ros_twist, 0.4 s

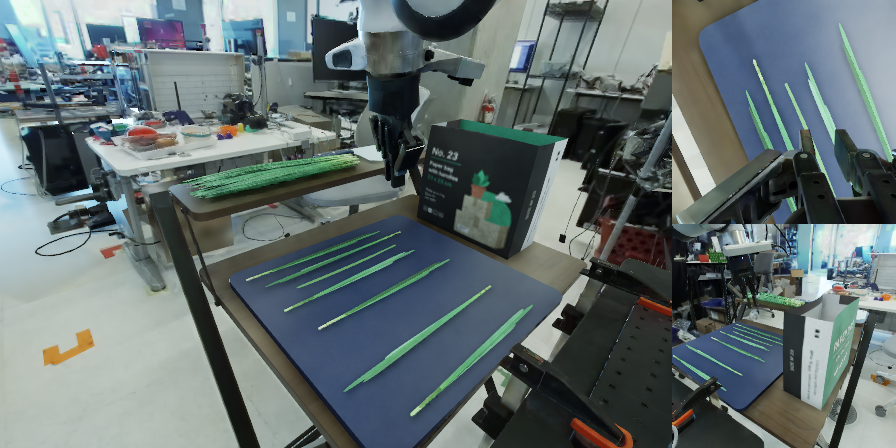R 636 28 181, 4 -25 -97, -92 36 -13, 23. Camera 290 437 361, 68 -57 -46, -62 -78 4

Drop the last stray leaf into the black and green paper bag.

twist: {linear: {x: 0.017, y: 0.074, z: -0.119}, angular: {x: -0.15, y: 0.23, z: 0.48}}
gripper: {position: 0.023}
